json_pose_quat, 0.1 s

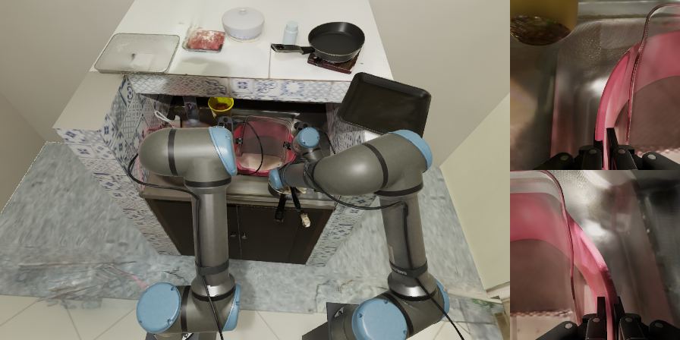R 734 -106 -21, 51 3 -86, -13 -99 -11, 10. L 756 193 -8, 62 -7 -78, -6 -100 4, 7. Camera -106 32 1018, 57 3 -82, 7 -100 1
{"right": {"position": [0.734, -0.106, -0.021], "rotation": [0.038, -0.961, 0.076, -0.262], "gripper": 0.010}, "left": {"position": [0.756, 0.193, -0.008], "rotation": [0.031, 0.944, -0.024, 0.327], "gripper": 0.007}}

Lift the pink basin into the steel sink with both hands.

{"right": {"position": [0.736, -0.107, -0.021], "rotation": [0.039, -0.960, 0.077, -0.265], "gripper": 0.000}, "left": {"position": [0.759, 0.193, -0.008], "rotation": [0.029, 0.943, -0.024, 0.331], "gripper": 0.000}}
